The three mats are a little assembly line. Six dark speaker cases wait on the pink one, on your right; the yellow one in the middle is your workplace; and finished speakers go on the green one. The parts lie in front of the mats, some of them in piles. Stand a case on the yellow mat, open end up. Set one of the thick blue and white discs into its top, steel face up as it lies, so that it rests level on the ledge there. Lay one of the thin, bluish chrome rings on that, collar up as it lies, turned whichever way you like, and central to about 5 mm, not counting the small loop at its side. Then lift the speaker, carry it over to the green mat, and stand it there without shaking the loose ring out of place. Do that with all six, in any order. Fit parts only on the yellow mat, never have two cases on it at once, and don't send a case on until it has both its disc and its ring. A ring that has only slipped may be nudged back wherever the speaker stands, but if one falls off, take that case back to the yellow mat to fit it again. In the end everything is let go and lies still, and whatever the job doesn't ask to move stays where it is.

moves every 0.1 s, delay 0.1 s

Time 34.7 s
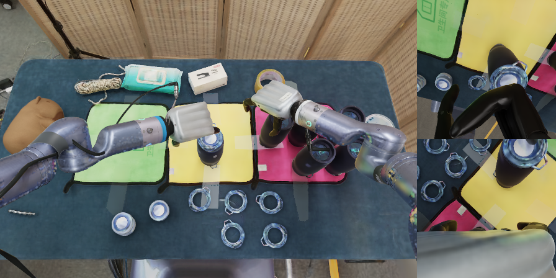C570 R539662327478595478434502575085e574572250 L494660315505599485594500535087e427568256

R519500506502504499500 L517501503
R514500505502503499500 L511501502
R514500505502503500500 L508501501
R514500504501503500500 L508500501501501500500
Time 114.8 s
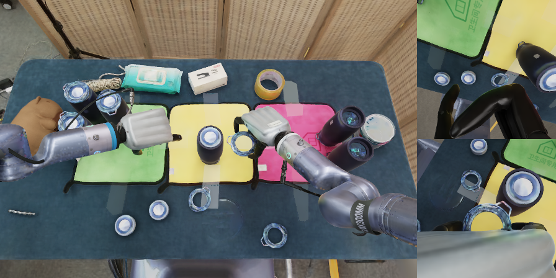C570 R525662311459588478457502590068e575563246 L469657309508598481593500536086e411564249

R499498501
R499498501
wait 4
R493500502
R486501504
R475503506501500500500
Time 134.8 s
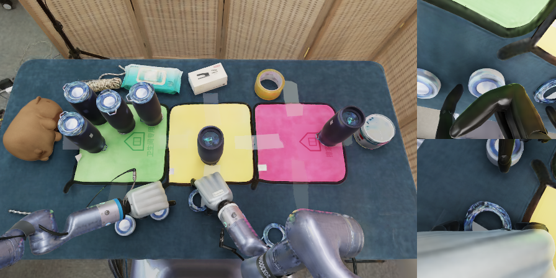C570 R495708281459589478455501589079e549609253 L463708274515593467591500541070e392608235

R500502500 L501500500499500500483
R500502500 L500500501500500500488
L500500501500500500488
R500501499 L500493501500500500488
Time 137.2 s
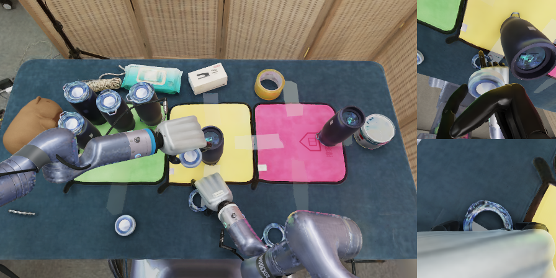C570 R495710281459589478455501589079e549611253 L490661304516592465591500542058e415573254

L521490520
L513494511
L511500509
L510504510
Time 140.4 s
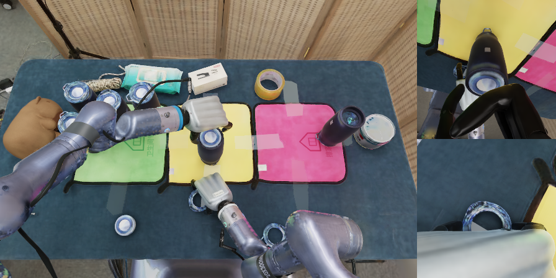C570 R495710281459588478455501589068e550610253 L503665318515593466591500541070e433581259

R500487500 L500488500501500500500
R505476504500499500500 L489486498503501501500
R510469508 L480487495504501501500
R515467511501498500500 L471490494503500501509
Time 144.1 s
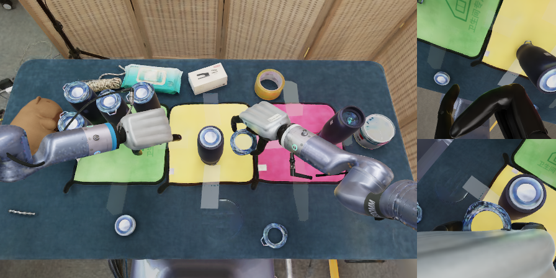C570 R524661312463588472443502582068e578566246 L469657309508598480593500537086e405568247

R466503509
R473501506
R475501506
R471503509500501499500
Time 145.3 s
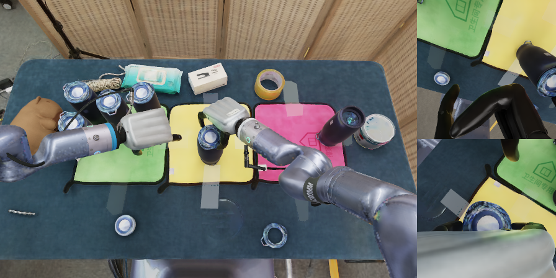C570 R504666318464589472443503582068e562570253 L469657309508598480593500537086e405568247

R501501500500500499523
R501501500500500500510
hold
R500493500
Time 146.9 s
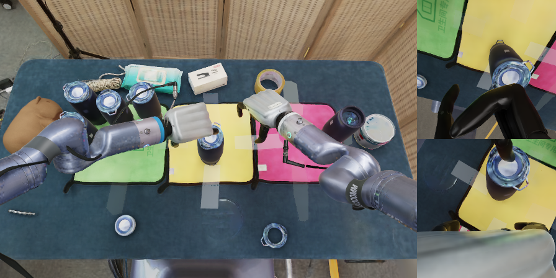C570 R530661322469593479453504588077e572564248 L492659315506599485594500535086e419573255

R537500506502505497500 L528503506
R537500506502505497506 L521503504
R536500506502504497506 L513502503501501501500
R537501506501504497500 L510502503
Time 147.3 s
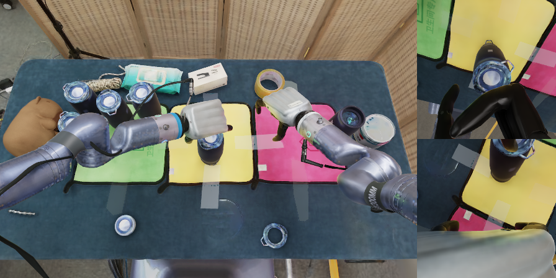C570 R543661324472595483458504591079e576564246 L501660317505599486594500533086e425575257

R537501506501504497505 L507502502
R537500506502504497505 L503501500
R536501505502504497500
R536500505502504497505
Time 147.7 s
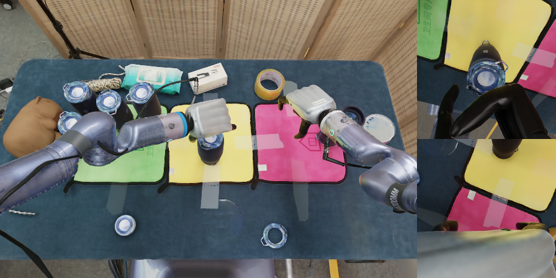C570 R558662326475596487464504593082e581565244 L503660318505599487594500533086e427575258

R537500505502505497505
R537501505502505497500
R536501505501504497505
R537501505501504496505
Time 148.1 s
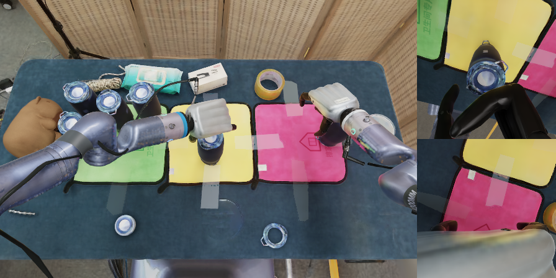C570 R573661328478597491470502595084e585567243 L503660318505599487594500533086e427575258

R537502505502504496500
R536503504501504497500
R535503504501504497500
R531502504501503496500
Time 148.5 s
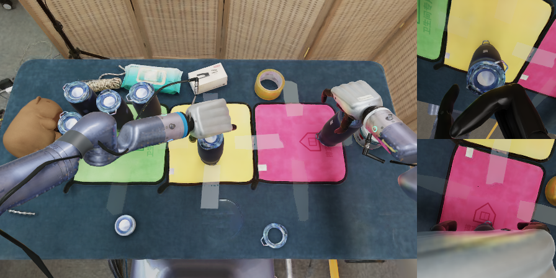C570 R589662331482598495477501597085e588570242 L503660318505599487594500533086e427575258

R520502502
R516502501501501498500
R516502501
R515501501501502499500
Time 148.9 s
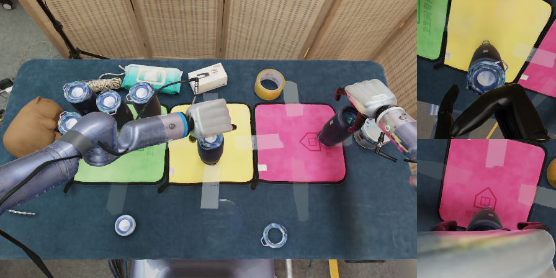C570 R596662332484599496479501598085e589572242 L503660318505599487594500533086e427575258

R513501501
R509501501500502500500
R508501501
R506501500
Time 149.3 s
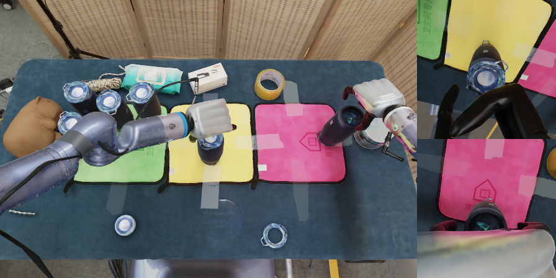C570 R601662333485599497481500598085e590574241 L503660318505599487594500533086e427575258

R507502500500501499500
R508501500
R508501501
R506501500
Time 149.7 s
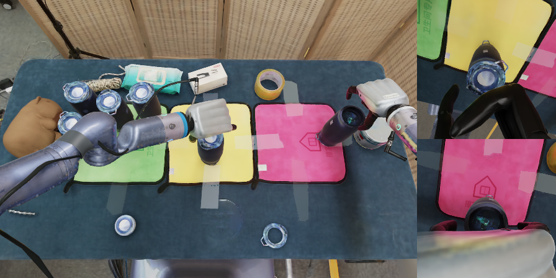C570 R603662333486599497483500598085e590575242 L503660318505599487594500533086e427575258

R502502499
hold
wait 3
R500507499 L500508500
R500514498 L499515501
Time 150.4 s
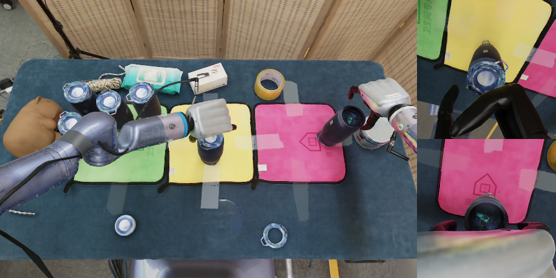C570 R604663333486599497482500598085e590576242 L503661318504599487594500533086e427576258

R499518498 L499520500
R499518499 L500520500
R499514500 L501516499
R500511500 L501512500
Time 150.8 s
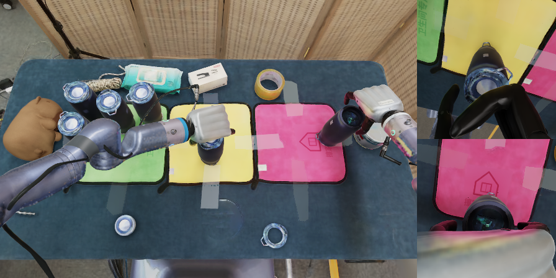C570 R604670332487599497482501598085e591581242 L503668318504599487595500533086e428581259

R500506501501501500493 L501507501501500500492
R500504501500501500493 L500505501501500500492
R499501500500501501478 L500502500500499499477
R500500500500499499480 L500500500500499499479
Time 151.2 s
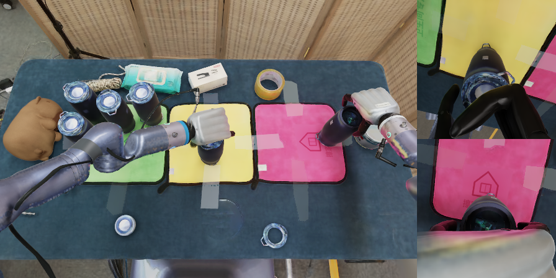C570 R605672332487599497483500598075e591583243 L503671318504599488594500533073e428584259

R499500500500500501485 L500500500499500500486
R500500500500500500485 L500500500499500500486
R499494501500500500485 L500493500500500500486
R498487501 L499486500
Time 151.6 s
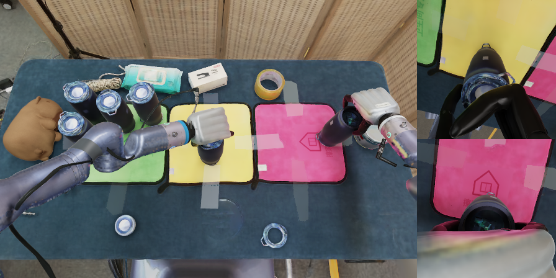C570 R604672332487599497483501598075e591582242 L503671318504599487594501533074e427584259

R489486500501498500490 L488485502500498499490
R479487500501496500490 L477487504501497499490
R469491498501496502490 L467493504500496500490
R467492498501496501490 L464495504500495500490
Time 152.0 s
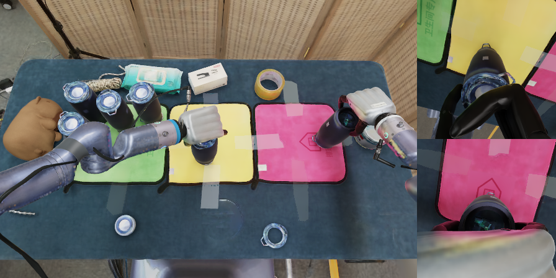C570 R599670330488599495479502598075e591578242 L496667317504599487594501535074e422581257

R468493499501498502490 L465496503500496499490
R467494499501497501490 L465497502500496499490
R466494498501497502490 L465496502500496499490
R464494498502497502490 L464497502500496499490
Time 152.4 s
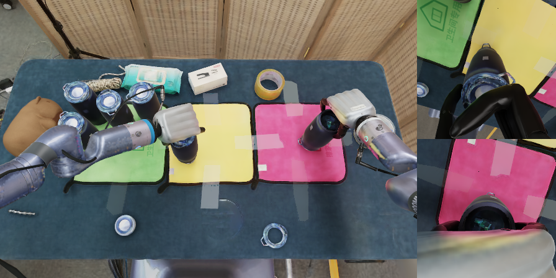C570 R585669328488599494473502596075e589573242 L482667318505599487591501540074e413579254

R478494501 L478497502
R478495501501498502490 L477498502500498499490
R473496499501497500490 L472497501500497499490
R464497497501496500490 L461498503500496500490
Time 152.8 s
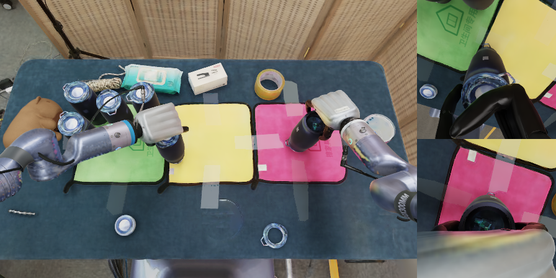C570 R575669327488599494469502595075e585571244 L471667318506599488590500543074e407578251

R476496500501498501490 L475498503
R478496500501498501490 L477498502500497499490
R472496498501497501490 L472497501500497499490
R463497497501495501490 L462498503500496500490
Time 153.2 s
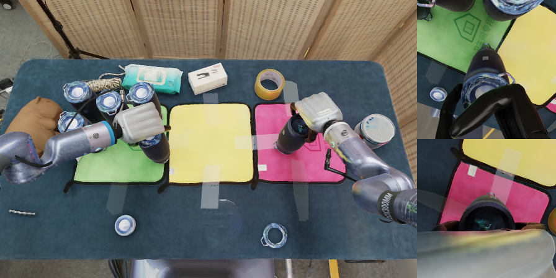C570 R564668325488599494466502594075e581569246 L459667318506599488588500547074e403578248

R476497500502497501490 L475497503
R478496500501498501490 L476498502500497499490
R472497498501497500490 L471497502500497499490
R462497497501495501490 L461499503500496500490e494498494
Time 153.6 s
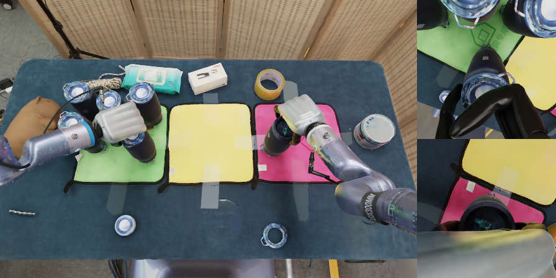C570 R554668323488599493461502592075e576568248 L448667319507599488586500551074e399577245

R476497499 L475498503
R478497500501498500490 L483497502501498499490
R471497498502497500490 L481496502501498499490
R461497496501495501490 L473497503500497500490
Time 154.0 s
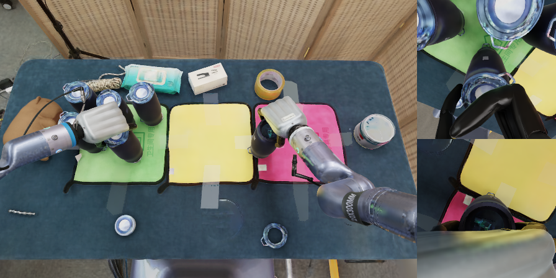C570 R540669321488599493456501590075e569567250 L436668319507599488584500554074e397578244

R463498496501496501490 L479497503
R463497498501496501490 L486497502500499500490
R463498496501496501490 L491498501
R463497497501496500490 L495498500
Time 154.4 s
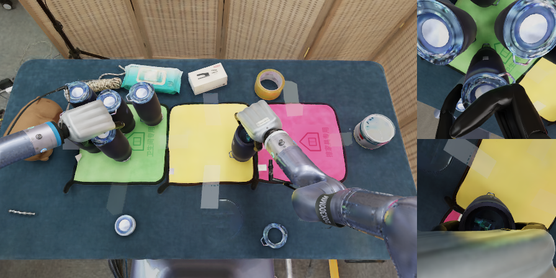C570 R526669319489599492451501587075e561567252 L429667320507599488583501556074e396578243

R463497497501496500490 L498498501
R467497497501496501490 L501498501
R479497499501497501490 L501498501
R483496501 L501498501
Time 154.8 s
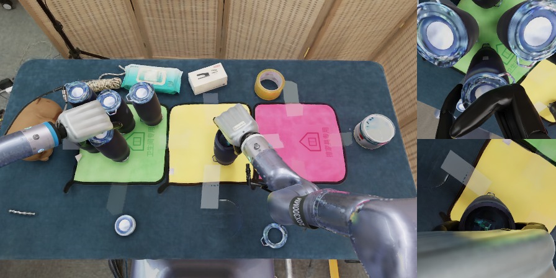C570 R515669316489599491446502584075e554567253 L428667320507599488583501556074e395578242

R483496501501498500490 L501498501
R482497500 L501498501
R486497501 L500498501
R489497501501499501490
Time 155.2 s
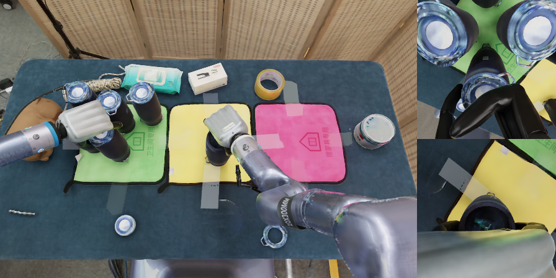C570 R508669315490599491445502583075e550567253 L429667320507599488583501556074e395578243

R492497502
R492497503
R491496502501499501490
R491496502
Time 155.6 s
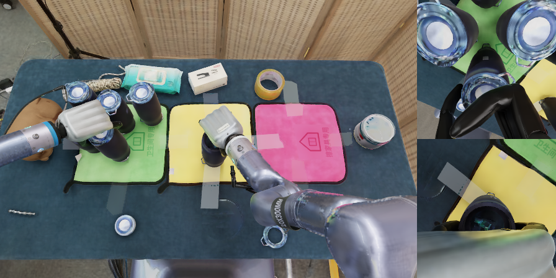C570 R506669315489599491444502583075e548567253 L429667320507599488583501556074e395578243

R491497502
R493497502501499500490
R496497502
R498497503
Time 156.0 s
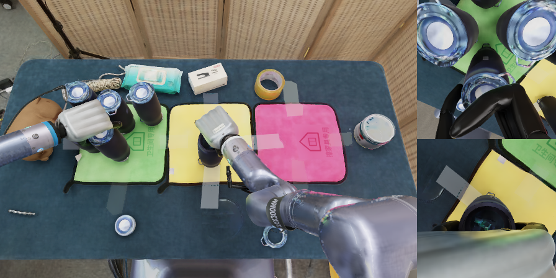C570 R504669315489599490443502582075e547567253 L429667320507599488583501556074e395578243

R498496503
R498496503
R499497502
R499498502
R500498501
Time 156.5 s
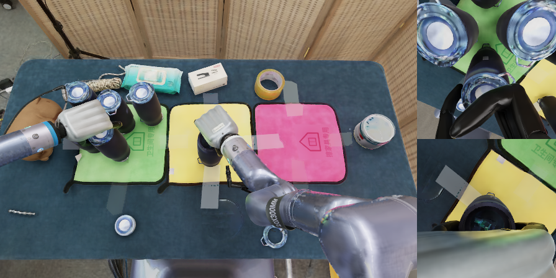C570 R504669315489599491443501582075e546567253 L429667320507599488583501556074e395578243

hold
hold
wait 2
R500504502 L501505500
R500508505501500500490 L501510500
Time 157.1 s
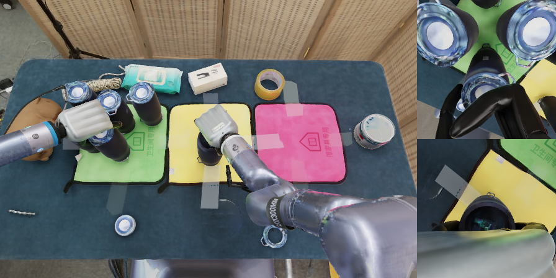C570 R503669316489599492442501582075e546568253 L429667320507599488583501556074e396579243

R500509503 L501511499
R501508500 L501509499
R501505500 L500505500
R501504500 L500504500
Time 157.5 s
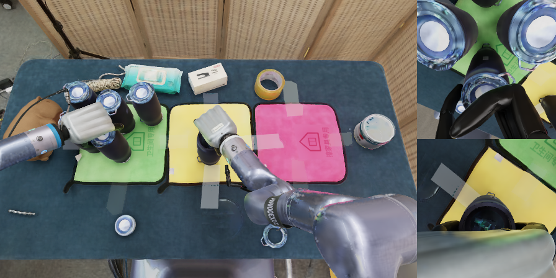C570 R503671317489599492442500582075e546570254 L429670320507599488583501556074e396581243

R500503500500500500516 L500502500501499499518
R501502500500500500516 L501501500500499499518
R501501501500500500510 L501501499500500499509
R502502499 L500502499
